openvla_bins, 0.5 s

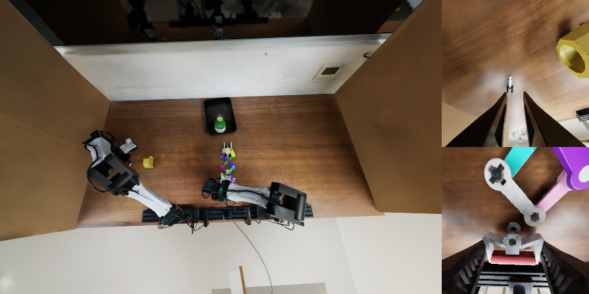R 18 260 851, 1 34 94, 100 -1 -1, 76. L -533 86 881, -6 47 88, 88 44 -18, 26. Camera 910, -1 -37 -93

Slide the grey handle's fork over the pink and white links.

128 128 128 128 128 128 94 128 128 128 128 128 128 72
